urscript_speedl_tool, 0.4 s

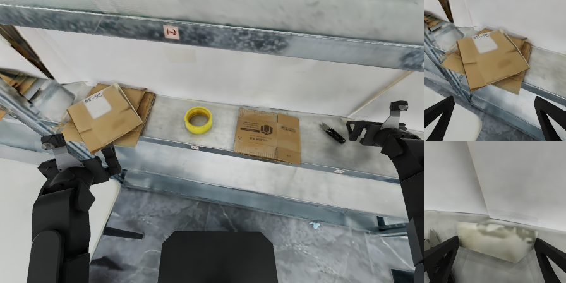R 503 522 358, 6 56 83, 100 1 -7, 93. L -309 427 212, -24 45 86, 96 0 26, 99. Base. Camera 565, 0 87 49, 100 0 0

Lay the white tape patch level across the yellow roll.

speedl(in_tool([0.005, 0.010, -0.005, -0.01, 0.01, 0.00]), a=5) # right
rq_move(51) # right
speedl(in_tool([0.000, 0.000, 0.000, 0.00, 0.00, 0.00]), a=5) # left
rq_move(2) # left
set_base([0.000, 0.000, 0.000])
